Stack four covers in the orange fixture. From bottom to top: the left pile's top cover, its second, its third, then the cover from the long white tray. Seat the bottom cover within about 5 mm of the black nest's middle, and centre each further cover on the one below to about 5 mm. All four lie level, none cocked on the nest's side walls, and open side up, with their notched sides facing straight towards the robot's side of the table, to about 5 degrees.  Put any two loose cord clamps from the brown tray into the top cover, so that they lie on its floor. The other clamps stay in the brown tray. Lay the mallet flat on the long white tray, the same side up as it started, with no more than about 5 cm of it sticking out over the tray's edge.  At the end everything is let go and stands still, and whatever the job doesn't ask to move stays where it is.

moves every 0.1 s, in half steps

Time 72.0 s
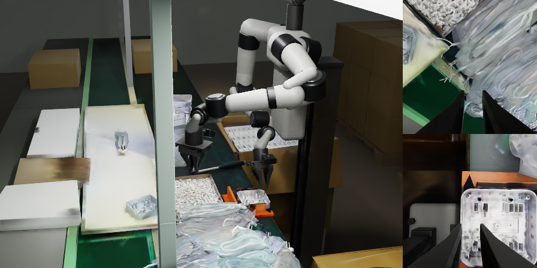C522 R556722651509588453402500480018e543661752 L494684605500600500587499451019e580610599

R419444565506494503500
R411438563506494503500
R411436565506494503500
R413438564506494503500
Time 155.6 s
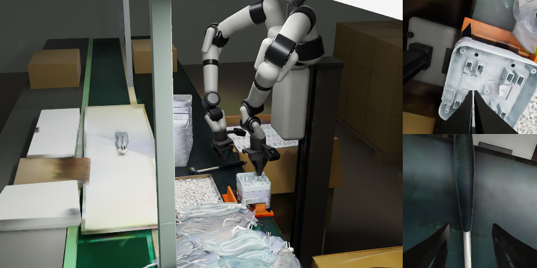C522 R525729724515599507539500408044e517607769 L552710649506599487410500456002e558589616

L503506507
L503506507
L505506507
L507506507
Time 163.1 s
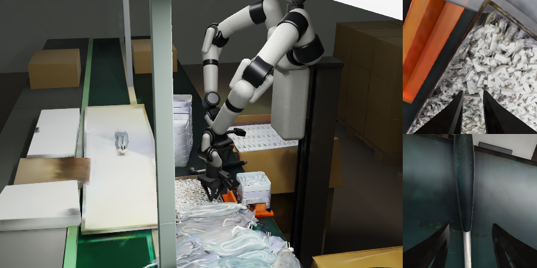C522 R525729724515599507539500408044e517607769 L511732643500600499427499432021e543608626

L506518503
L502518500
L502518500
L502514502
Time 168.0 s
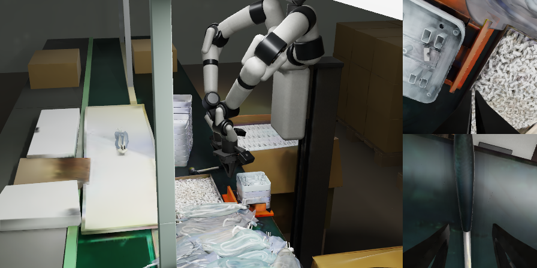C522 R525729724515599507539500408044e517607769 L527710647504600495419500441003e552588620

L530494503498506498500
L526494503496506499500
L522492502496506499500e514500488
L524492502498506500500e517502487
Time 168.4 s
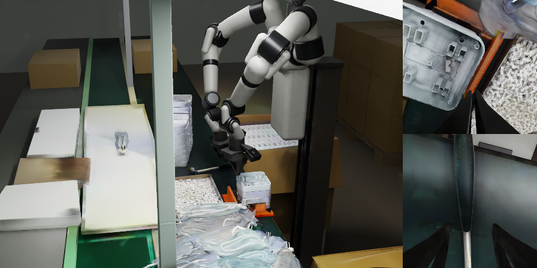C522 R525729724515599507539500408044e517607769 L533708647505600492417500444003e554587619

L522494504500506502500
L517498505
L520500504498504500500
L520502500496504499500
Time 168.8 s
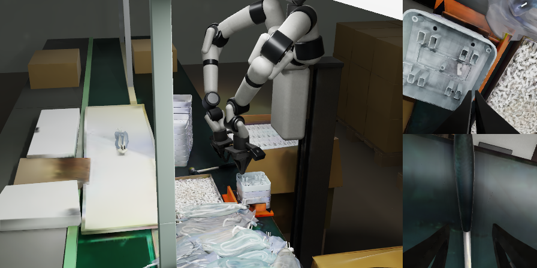C522 R525729724515599507539500408044e517607769 L537708648505600492416500446003e556586618

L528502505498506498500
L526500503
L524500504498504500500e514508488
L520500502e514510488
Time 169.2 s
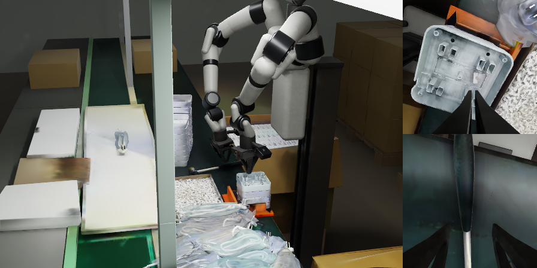C522 R525729724515599507539500408044e517607769 L543708648506599490415500448003e557586617

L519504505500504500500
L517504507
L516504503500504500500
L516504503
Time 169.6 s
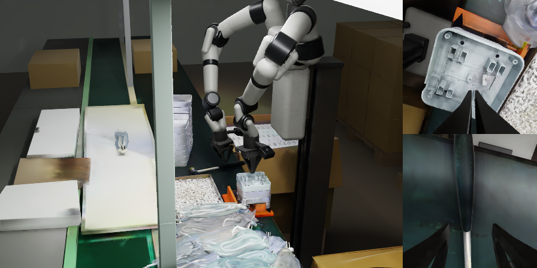C522 R525729724515599507539500408044e517607769 L546708649506599490414500449003e558587616

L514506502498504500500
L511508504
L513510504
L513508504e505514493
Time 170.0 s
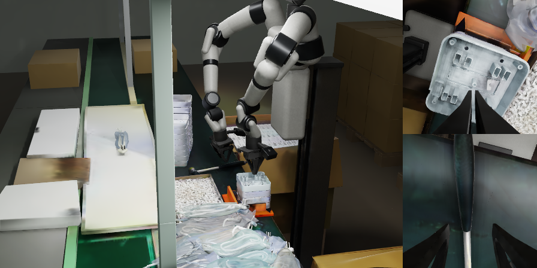C522 R525729724515599507539500408044e517607769 L548709649506599488413500450003e559588616

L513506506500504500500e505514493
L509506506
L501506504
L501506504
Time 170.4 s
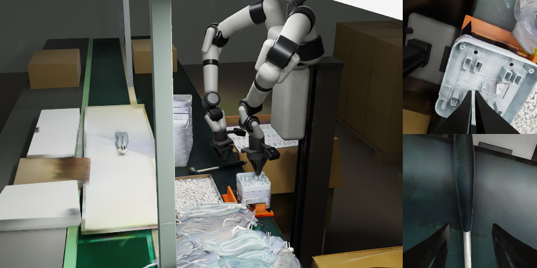C522 R525729724515599507539500408044e517607769 L551710650507599488413500451003e559589615

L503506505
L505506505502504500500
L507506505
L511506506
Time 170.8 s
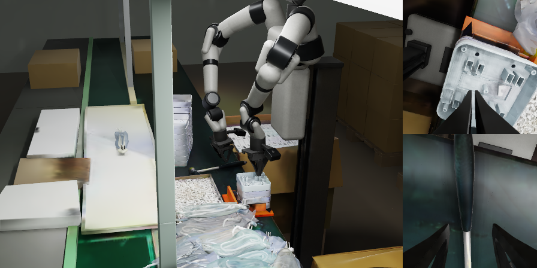C522 R525729724515599507539500408044e517607769 L552710650506599487412499453003e559590615

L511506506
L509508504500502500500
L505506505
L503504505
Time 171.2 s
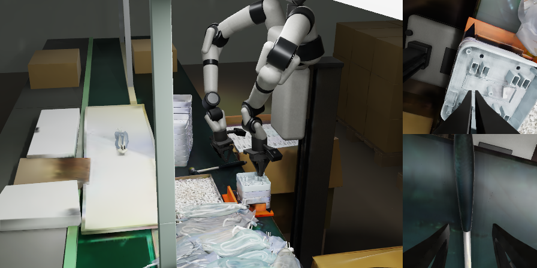C522 R525729724515599507539500408044e517607769 L553711650506599487412499453003e559591615

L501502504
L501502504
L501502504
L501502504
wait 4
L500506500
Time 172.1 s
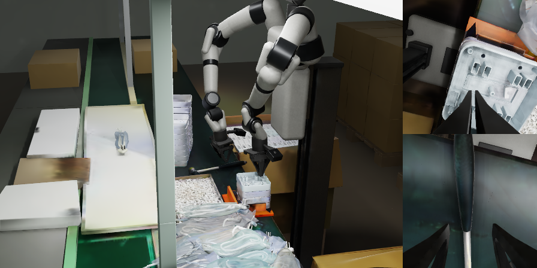C522 R525729724515599507539500408044e517607769 L554711650506599487412499453003e559591615

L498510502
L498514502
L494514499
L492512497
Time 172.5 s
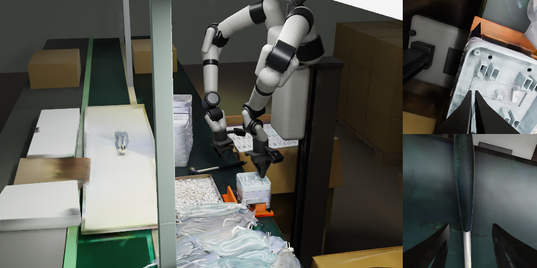C522 R525729724515599507539500408044e517607769 L555713651508599488412501453003e558593615

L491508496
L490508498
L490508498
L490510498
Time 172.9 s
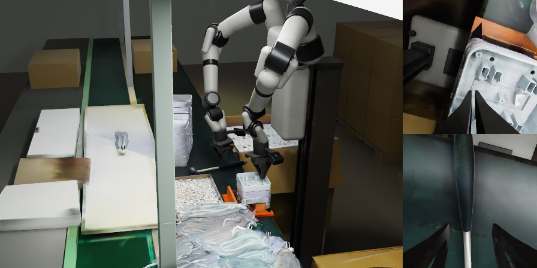C522 R525729724515599507539500408044e517607769 L555715651508599488411501454003e558594615

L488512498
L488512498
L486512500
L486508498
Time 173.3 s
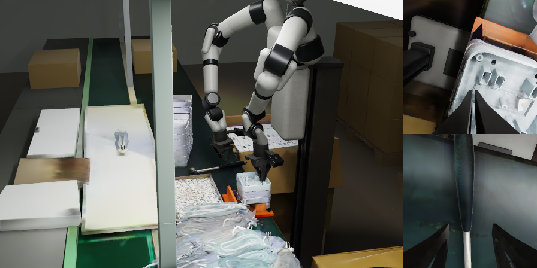C522 R525729724515599507539500408044e517607769 L555716651508599488411501453003e557596615

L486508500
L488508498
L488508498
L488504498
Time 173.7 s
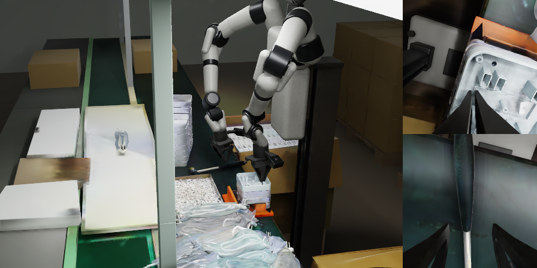C522 R525729724515599507539500408044e517607769 L555718651508599488411501454003e557597615

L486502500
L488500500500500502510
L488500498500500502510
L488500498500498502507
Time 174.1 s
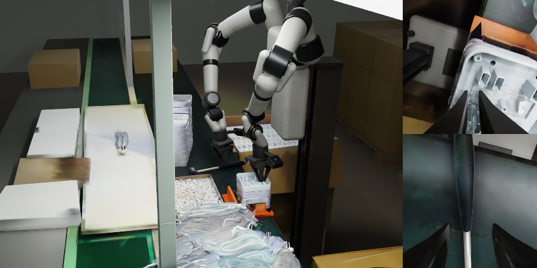C522 R525729724515599507539500408044e517607769 L555718651507599488411501454012e557597615

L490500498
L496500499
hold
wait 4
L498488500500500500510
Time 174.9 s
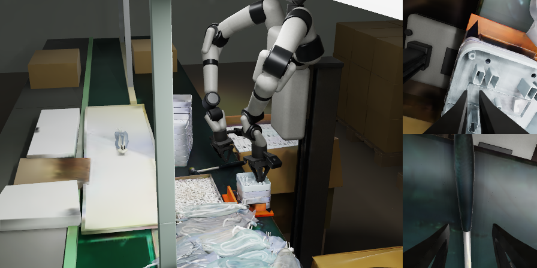C522 R525729724515599507539500408044e517607769 L554718650507599488412500453014e557596615

L498476502500500500510
L498468502500502500506
L502474502
L495482507
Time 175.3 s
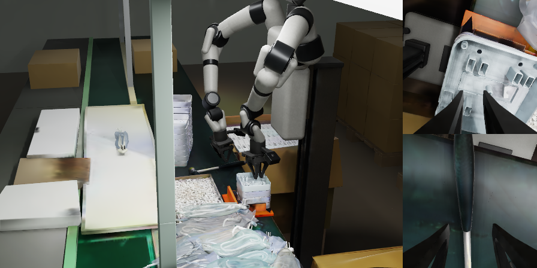C522 R525729724515599507539500408044e517607769 L552714651505599488411499454021e557593615

L489488514500502498500
L482488521502506498500
L477486524504506499500
L478486520502506500500
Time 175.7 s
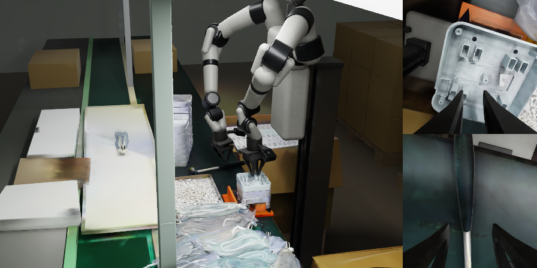C522 R525729724515599507539500408044e517607769 L548712654505599489410499456021e556593616

L476486518502506500500
L485490516
L485492516500506500500
L483492517500506500500
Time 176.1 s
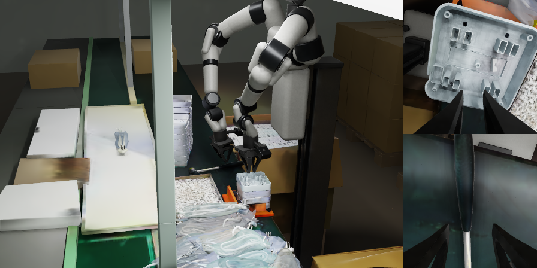C522 R525729724515599507539500408044e517607769 L545710657504599489409499459021e554592618

L476490522502506500500
L476490520502506498500
L477492516
L474492518502506500500
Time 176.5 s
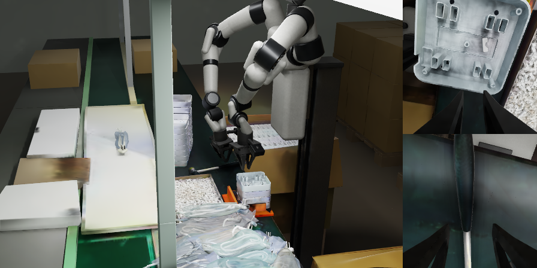C522 R525729724515599507539500408044e517607769 L540709660504599491407500462021e551593620

L474490518502506500500
L479490517502506500500
L472496517502506502500e478492522
L472500517500508500500e475494526
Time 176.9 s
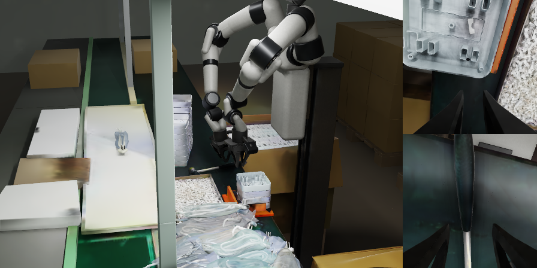C522 R525729724515599507539500408044e517607769 L535708664502600492406499466021e548592623

L476502518500508498500
L482504519502506498500
L478504520502506500500
L474504522502506500500
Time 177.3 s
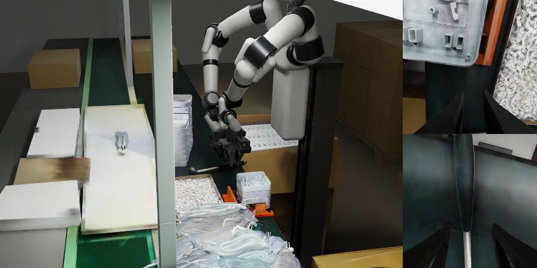C522 R525729724515599507539500408044e517607769 L530709666502600492405499469021e544592626

L477506524504506499500e477496528
L480506521502506500500e479494529
L483506515500508500500
L483510515502506498500
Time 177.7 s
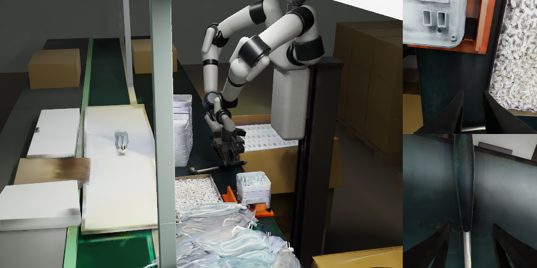C522 R525729724515599507539500408044e517607769 L525710670501600494404499473021e540593631

L483514515502506498500
L483516517502506498500
L484516523502506498500e478504531
L480516523502506500500e478502535
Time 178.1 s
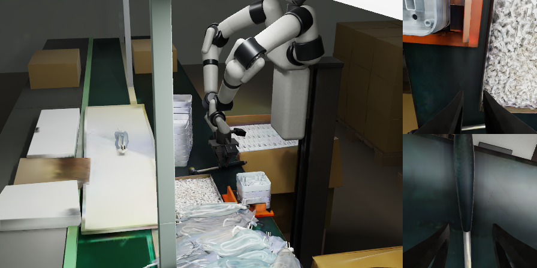C522 R525729724515599507539500408044e517607769 L521713673500600495403499475021e538595634

L487514518502506498500
L487512516502506498500
L487516514
L487520518502506498500
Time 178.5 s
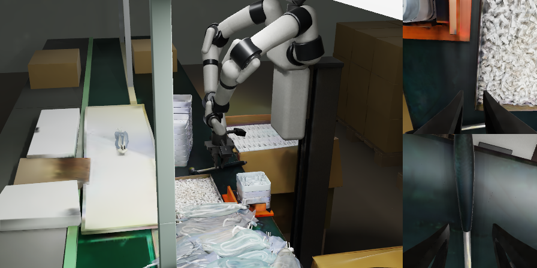C522 R525729724515599507539500408044e517607769 L516716676500600496402499479021e535596639

L489520518502506498500e484508534
L485518518502506498500e483506536
L489518516500506498500
L485516516502506498500
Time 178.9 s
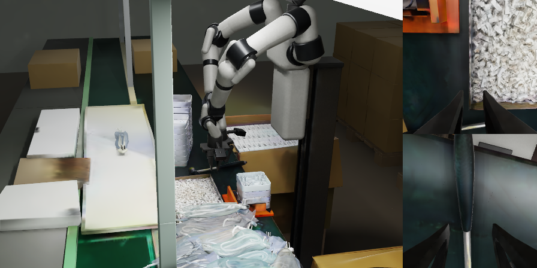C522 R525729724515599507539500408044e517607769 L512719678499600497402499482021e532598644

L491518517502506498500
L491516517502506498500
L494514513e491506527
L496514511e491504527
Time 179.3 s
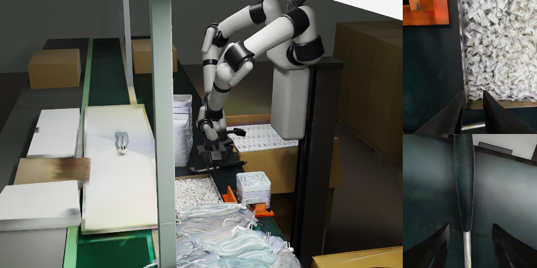C522 R525729724515599507539500408044e517607769 L510723681499600499401499485021e531601647

L501514508500504498500
L495512507
L501514504
L503514505
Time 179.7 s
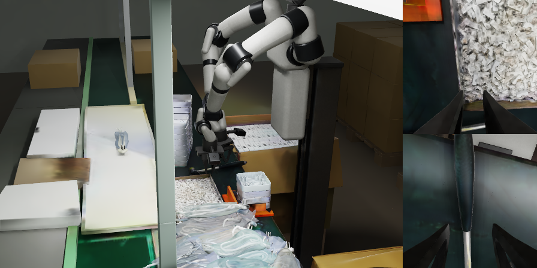C522 R525729724515599507539500408044e517607769 L508724682499600499401499485021e530602650

L503512505500504498500
L501512504
L504512503e495504515
L504512503e495504515
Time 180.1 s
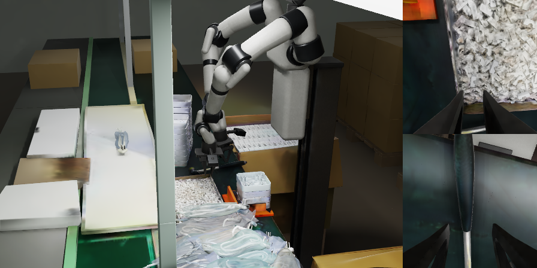C522 R525729724515599507539500408044e517607769 L507727683499600499401499487021e529604651

L503508505500502498500
L499508506
L501510504
L503510507501504496500
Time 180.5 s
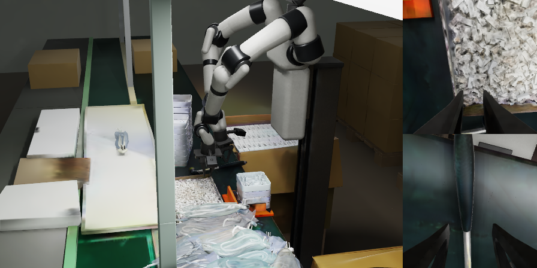C522 R525729724515599507539500408044e517607769 L506728683499600499401499487021e529605653

L503510507
L501510504
L504510503
L506508501
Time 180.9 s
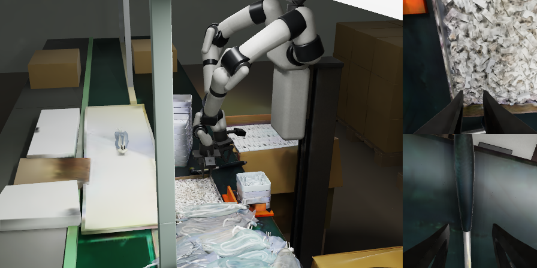C522 R525729724515599507539500408044e517607769 L505729684499600500401499488021e529607654

L508504499
L508504499
L506502499
L506502499
L506502501
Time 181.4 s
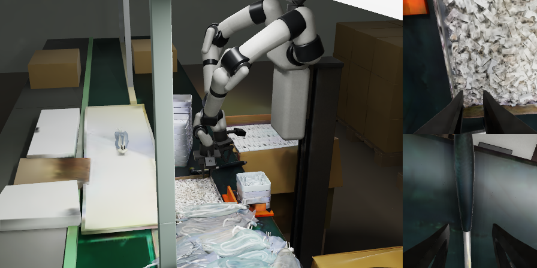C522 R525729724515599507539500408044e517607769 L505729684500600499401500488021e529607654

L504502501
hold
hold
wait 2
L502512498500500500496
